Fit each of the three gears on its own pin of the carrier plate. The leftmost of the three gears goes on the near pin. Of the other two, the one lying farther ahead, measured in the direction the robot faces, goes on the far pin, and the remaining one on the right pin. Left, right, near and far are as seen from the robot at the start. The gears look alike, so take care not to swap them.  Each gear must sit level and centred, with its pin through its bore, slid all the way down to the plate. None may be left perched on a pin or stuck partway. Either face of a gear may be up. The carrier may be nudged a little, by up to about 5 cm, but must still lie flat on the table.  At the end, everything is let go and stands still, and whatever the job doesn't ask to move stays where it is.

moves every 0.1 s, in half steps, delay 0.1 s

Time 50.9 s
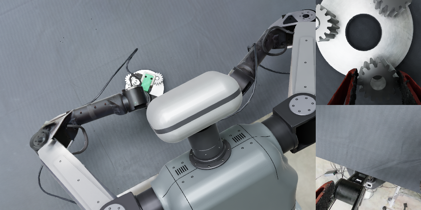C576 R546818315480596482572528563092 L489836333508597525595500468042

L498516499
L498516499
L498516499
L498512499
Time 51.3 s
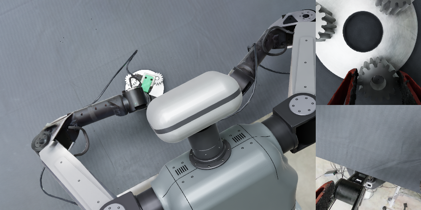C576 R546818315480596482572528563092 L489839333508597525595500468042

L498510499
L500506500500500500514
L500502500498500499512
L500500500500500500510
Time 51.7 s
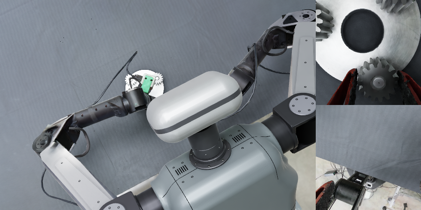C576 R546818315480596482572528563092 L489841333509597525595500468047

hold
hold
hold
L499490497498500499511
L499478497498500499511
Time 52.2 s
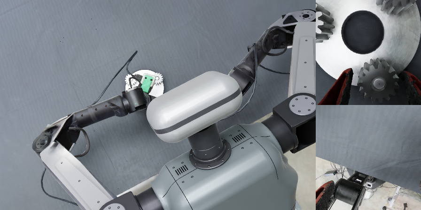C576 R546818315480596482572528563092 L489840333509597525595500468055

L497468501500500500505
L496464503
L496466503
L496468503
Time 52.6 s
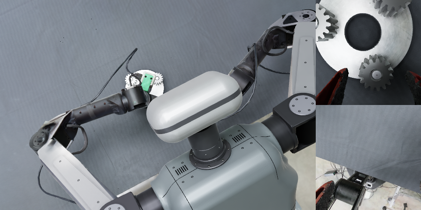C576 R546818315480596482572528563092 L489835333509597524595499468063

L496480503
L498490504
hold
hold
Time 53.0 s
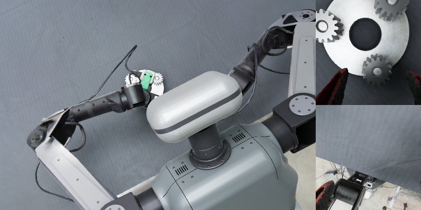C576 R546818315480596482572528563092 L489832333509597525595500467063

hold
L495478504
L486434513
L476394523
L474398527505500503500
L481442522507500504500
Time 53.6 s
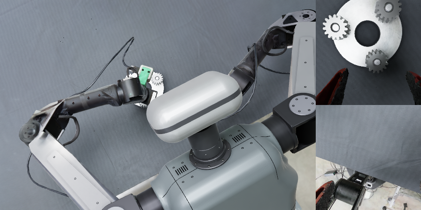C576 R546818315480596482572528563092 L487820334509597522595498468063

L493480510
hold
hold
hold
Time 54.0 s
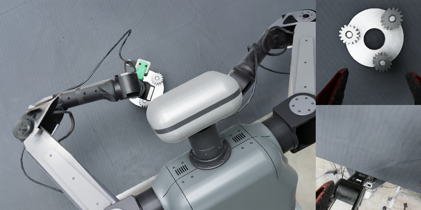C576 R546818315480596482572528563092 L485815336508597525595500468063

hold
hold
hold
hold
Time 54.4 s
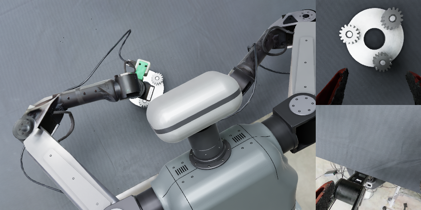C576 R546818315480596482572528563092 L485815336508597525595500468063

hold
hold
hold
hold
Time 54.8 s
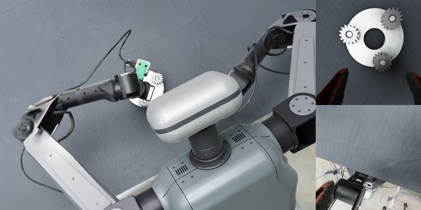C576 R546818315480596482572528563092 L485815336508597525595500468063

hold
hold
hold
hold
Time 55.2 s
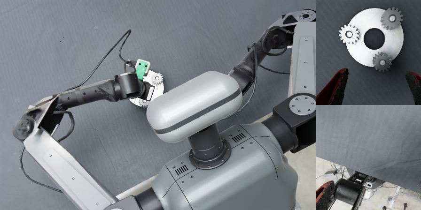C576 R546818315480596482572528563092 L485815336508597525595500468063

done
